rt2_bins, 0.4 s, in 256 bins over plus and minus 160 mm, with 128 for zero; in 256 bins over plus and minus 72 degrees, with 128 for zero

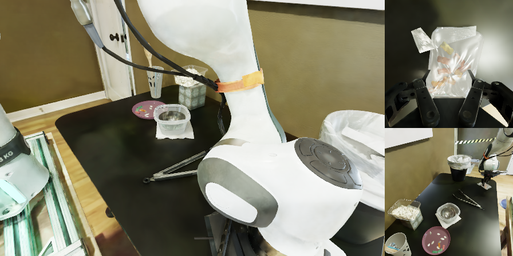R 324 -470 28, -2 2 -100, -53 -85 -1, 66. Camera 120 -488 500, 56 61 -56, 76 -65 6

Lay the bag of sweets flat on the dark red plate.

0 128 128 128 128 128 128 221
